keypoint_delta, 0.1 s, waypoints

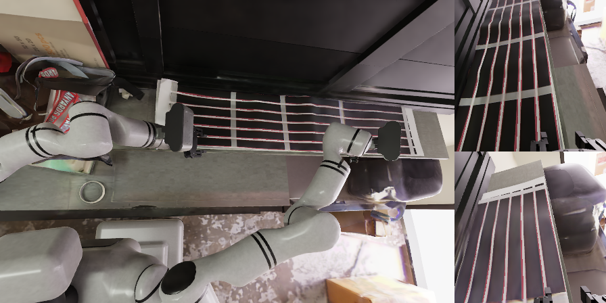R 587 652 198, 67 73 16, 0 22 -98, 42. L 65 658 190, 66 74 16, 1 20 -98, 42. Camera 1001, 20 95 24, 98 -21 0

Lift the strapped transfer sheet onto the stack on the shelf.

R490480488501498514500503485 L485480496503501488502495515
